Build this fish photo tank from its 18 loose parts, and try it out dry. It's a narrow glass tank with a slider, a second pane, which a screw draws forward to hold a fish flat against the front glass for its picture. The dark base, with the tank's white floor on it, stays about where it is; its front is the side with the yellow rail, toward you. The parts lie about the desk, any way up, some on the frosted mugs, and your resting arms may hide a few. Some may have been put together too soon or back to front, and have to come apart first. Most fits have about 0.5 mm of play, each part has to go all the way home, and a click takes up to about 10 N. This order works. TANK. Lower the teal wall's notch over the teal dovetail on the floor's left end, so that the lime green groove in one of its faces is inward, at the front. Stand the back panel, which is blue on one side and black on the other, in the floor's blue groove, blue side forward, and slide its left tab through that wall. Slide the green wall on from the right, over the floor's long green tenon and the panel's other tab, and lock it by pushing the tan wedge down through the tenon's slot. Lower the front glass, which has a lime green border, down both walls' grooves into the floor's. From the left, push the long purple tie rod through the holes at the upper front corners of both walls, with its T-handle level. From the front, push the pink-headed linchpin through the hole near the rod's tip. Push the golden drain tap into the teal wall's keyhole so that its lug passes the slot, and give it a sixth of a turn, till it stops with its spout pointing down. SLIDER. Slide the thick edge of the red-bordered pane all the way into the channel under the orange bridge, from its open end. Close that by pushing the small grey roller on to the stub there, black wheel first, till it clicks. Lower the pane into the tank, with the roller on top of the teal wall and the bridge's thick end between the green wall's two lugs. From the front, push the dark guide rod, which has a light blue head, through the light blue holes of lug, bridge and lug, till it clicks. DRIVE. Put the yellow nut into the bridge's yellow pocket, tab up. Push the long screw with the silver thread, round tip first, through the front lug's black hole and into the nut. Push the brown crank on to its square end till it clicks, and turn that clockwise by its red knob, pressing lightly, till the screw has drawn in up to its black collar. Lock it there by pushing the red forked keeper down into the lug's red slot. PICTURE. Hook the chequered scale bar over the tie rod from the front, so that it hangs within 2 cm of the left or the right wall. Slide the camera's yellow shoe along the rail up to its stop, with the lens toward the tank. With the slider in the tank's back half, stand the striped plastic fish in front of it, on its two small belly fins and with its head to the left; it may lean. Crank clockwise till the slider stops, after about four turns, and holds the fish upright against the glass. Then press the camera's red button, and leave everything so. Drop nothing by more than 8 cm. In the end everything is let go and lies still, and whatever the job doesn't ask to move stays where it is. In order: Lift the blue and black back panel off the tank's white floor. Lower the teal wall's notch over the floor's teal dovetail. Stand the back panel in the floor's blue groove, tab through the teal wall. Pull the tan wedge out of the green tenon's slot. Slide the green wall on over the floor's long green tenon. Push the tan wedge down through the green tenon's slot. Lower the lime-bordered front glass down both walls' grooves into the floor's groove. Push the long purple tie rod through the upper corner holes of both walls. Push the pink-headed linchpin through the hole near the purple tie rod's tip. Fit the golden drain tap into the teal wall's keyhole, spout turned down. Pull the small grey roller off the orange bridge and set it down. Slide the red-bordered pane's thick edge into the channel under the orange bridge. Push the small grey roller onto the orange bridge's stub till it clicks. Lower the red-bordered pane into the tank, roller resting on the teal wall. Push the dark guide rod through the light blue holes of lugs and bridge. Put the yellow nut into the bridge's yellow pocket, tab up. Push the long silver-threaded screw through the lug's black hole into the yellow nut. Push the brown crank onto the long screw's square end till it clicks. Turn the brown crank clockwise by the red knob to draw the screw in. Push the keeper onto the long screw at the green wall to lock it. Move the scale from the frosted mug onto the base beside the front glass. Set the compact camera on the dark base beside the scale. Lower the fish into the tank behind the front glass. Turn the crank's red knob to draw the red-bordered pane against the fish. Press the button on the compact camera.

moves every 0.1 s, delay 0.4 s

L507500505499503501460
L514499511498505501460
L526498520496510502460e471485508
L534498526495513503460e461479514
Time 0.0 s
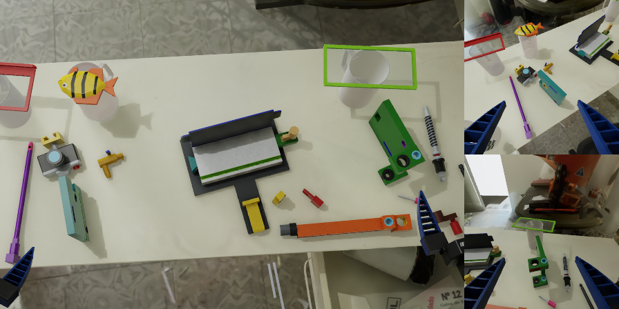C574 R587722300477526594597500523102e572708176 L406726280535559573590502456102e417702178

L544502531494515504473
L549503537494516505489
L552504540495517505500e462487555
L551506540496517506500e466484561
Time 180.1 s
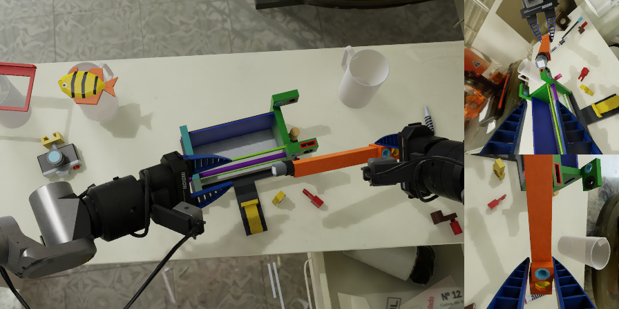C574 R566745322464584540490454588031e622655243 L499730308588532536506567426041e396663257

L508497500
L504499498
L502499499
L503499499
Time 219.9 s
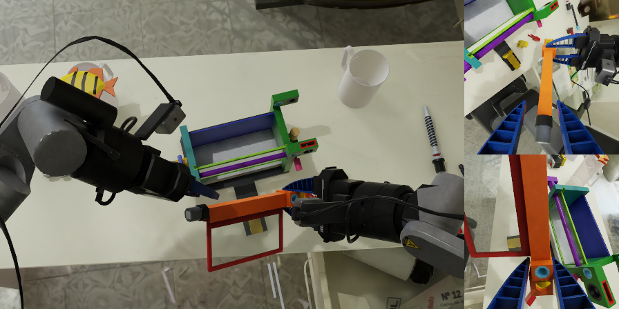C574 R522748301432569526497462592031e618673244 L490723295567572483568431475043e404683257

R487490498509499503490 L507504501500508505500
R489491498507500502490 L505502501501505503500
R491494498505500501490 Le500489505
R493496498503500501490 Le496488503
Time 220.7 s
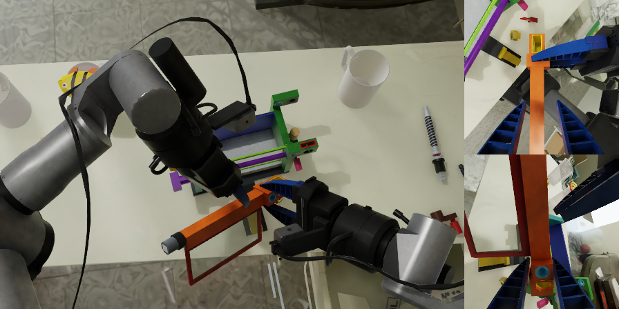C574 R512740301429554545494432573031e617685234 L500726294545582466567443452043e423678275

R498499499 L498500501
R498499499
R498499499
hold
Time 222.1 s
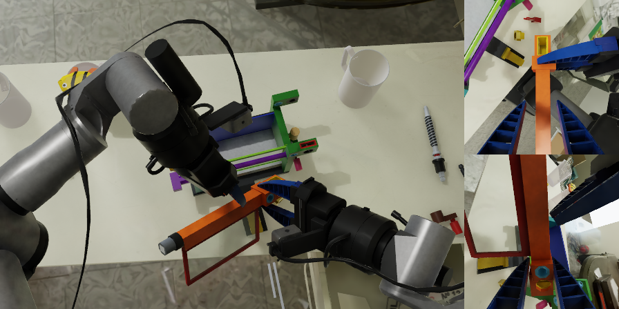C574 R511740301428553545494431572031e616686233 L499729295545583466566444451043e422677274

L505503496
L505501497500500500465
L504501497500500500465
L503501498500501499479
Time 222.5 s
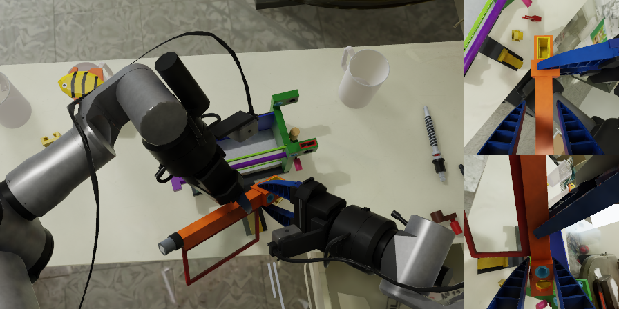C574 R511740301428553545494431572031e616686233 L501734293545582466566443451043e423680274

L502501498500501500487
L502501498500500500487
L502501499500500500487
R500499500501500500525 L502501499
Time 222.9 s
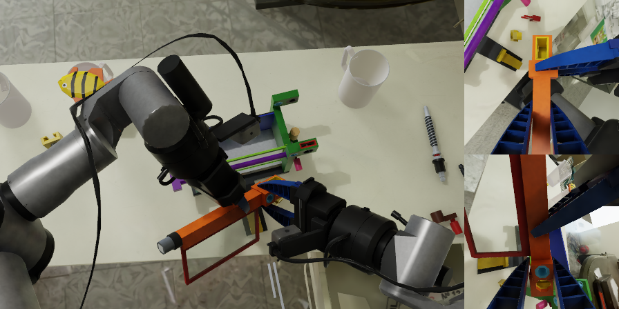C574 R511740301428553545494431572031e616686233 L502735293545582466566443451022e423680274

R500499500501500501525 L502500499
R500500500500500500518
R503504500
R502502500
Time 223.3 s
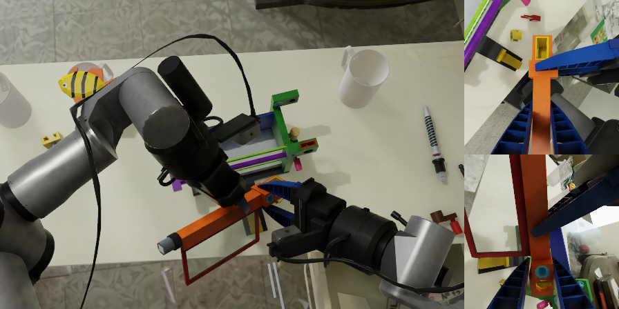C574 R511740301428553545494431573031e616686233 L502735292545582466566443451022e423680273

hold
hold
R507497497
R513492493
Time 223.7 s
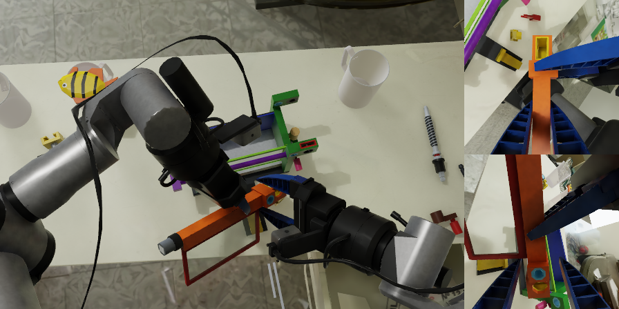C574 R510739301428553545495431572054e616686233 L502735292545583466566444451022e424681273

R515489492
R515489491
R515489491 Le499495502
R515489491 Le499495502
R509493495 L496502501
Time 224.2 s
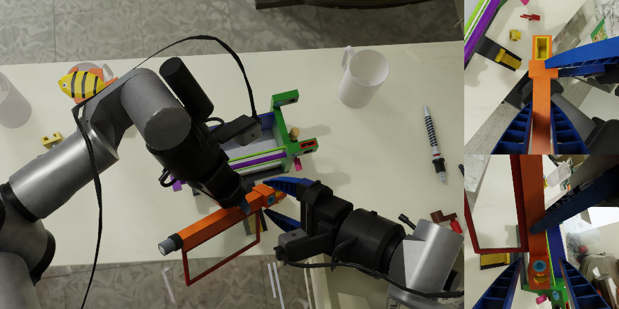C574 R514737299428553545494431572054e619683231 L503735292545582466566443451022e424681273

R503498499 L496501501
L498501501
hold
hold
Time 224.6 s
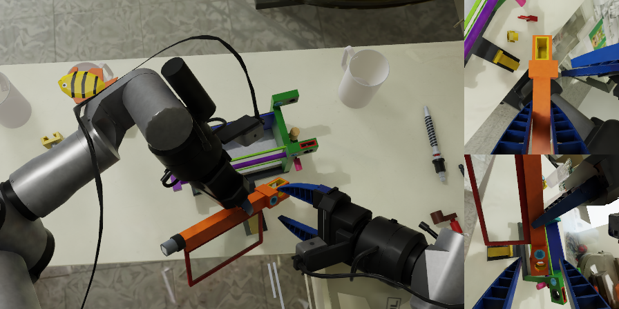C574 R519733296428553545494431572054e623676228 L504735292546582466566443451022e424680274

hold
hold
L501497508503502500490
L501495515507504499490
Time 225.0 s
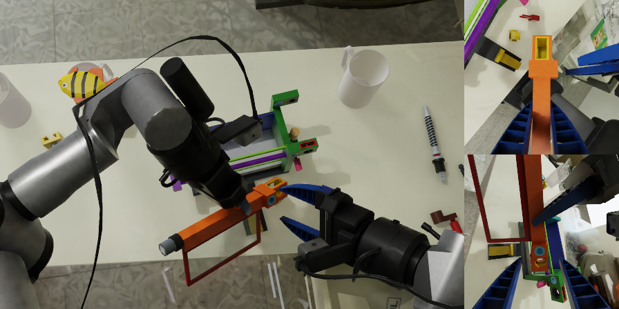C574 R520733295428553545494431572054e624675227 L503735292545582466566443451022e423680274

L504492526512507498490
L506489535516509498490
L509484545521512497490
L511482551525515497490
L511484551525514497490
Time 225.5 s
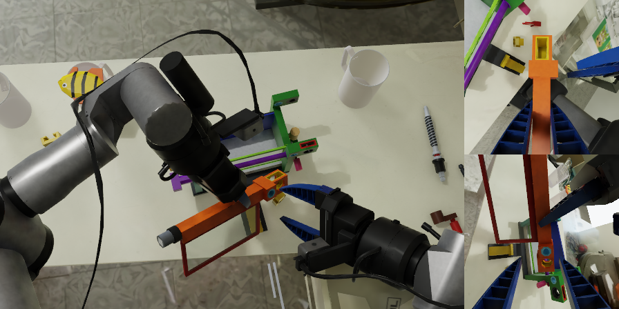C574 R520733296428553545494431572054e624675227 L502734297545584470563447444022e424678275

L511486548523513497490
L509493541519511498490e514502504
L509497535517510499490e513506503
L510501526513508499490
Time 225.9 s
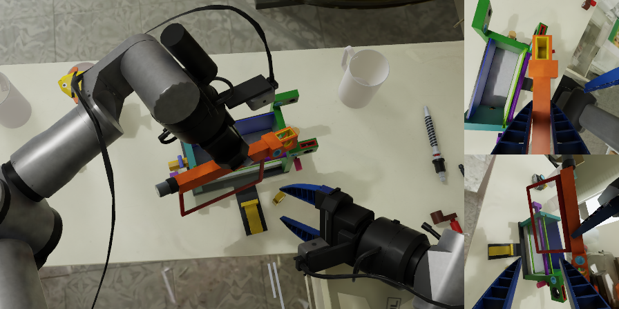C574 R520733296428553545494431572054e624675227 L505728316545589490548467419022e428673278

L508503521510506499490
L507502514507504499490
L505501508505503499490
L505501503502502500490
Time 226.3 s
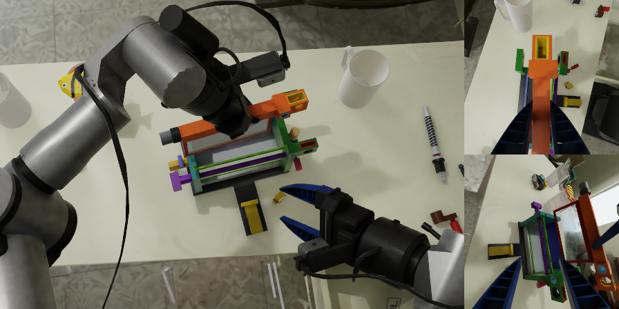C574 R520733296428553545494431572054e624675227 L507725332547588506534488407022e432672280

L504502500
L505501498
L505501498
L505501498
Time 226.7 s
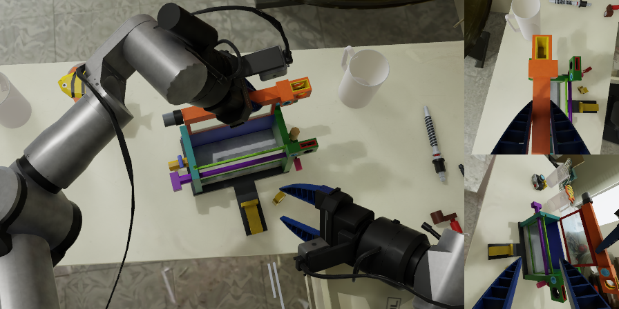C574 R520733296428553545494431572054e624675227 L509726339549586514528499404022e434673280

L503500499
hold
hold
hold
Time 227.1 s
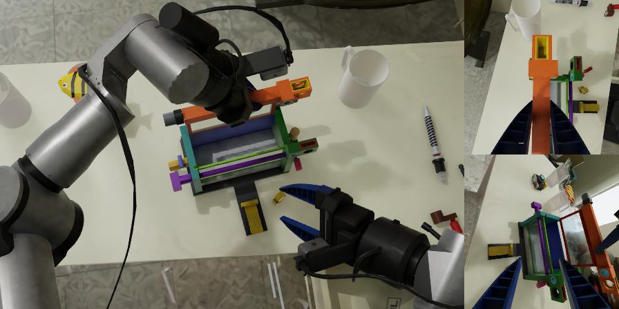C574 R520733296428553545494431572054e624675227 L509726339549586513528499404022e434673280

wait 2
L501502500
L502504500
L503505499501500500490
L502505499
L501504499
L499504500
L499505500
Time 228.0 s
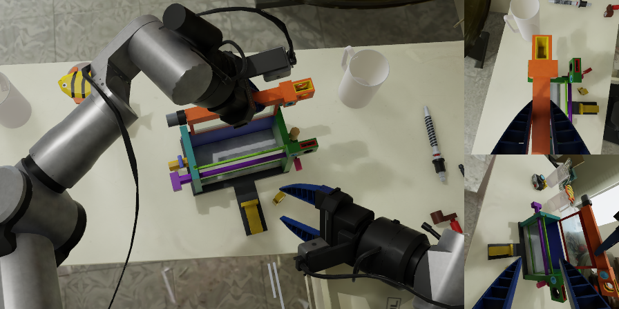C574 R520733296428553545494431572054e624675227 L510727339549586513528499404022e435673280

L499505500
L499504499
L499504499
L499504499
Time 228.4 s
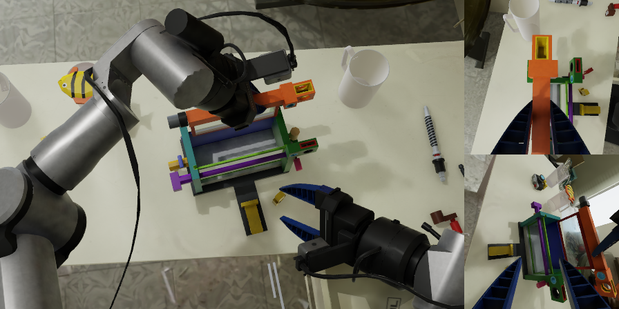C574 R520733296428553545494431572054e624675227 L510728339549586514528500404022e435674280

L498504500
L498503500
L498503500
L498504500
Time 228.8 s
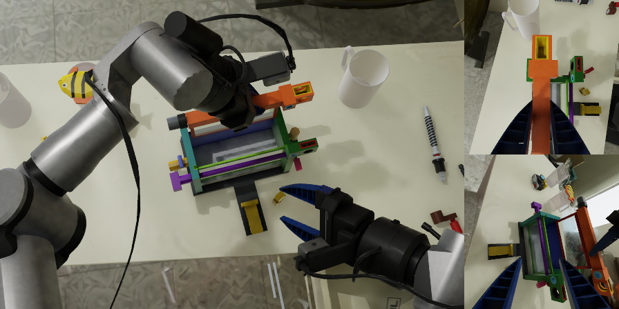C574 R520733296428553545494431572054e624675227 L510730339549586514528500404022e435675280

L499504500
L499502500
hold
hold
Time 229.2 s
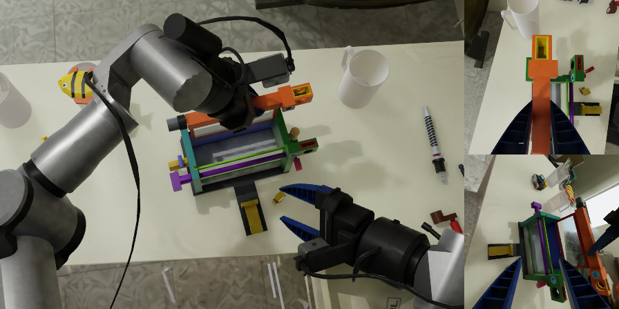C574 R520733296428553545494431572054e624675227 L510731338549586514528500404022e434675279

hold
L500511500
L500520500
L500526499
L501525499
L501524499
